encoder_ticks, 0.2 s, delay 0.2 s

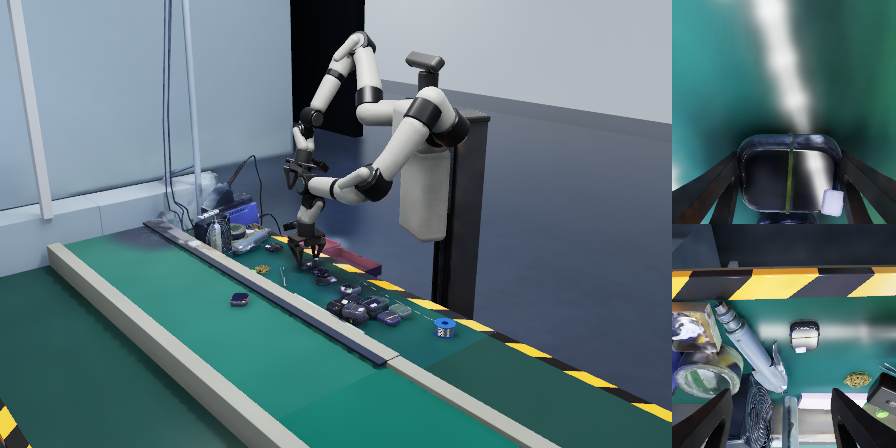R joints -5 138 -19 -148 -80 -19 1, 305 -312 182, 29 10 -95, -35 94 -1, 56. L joints -41 3 -74 -85 32 81 -11, 341 -73 19, -2 -1 -100, -96 -26 2, 56. Camera 900 1768 842, -31 -89 -34, -94 33 0
1986,3623,1833,359,1133,1830,2063,56,1581,2078,1208,1085,2407,2969,1927,56

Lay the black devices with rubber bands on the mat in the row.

1986,3623,1833,359,1133,1830,2063,57,1580,2073,1207,1092,2404,2968,1935,74
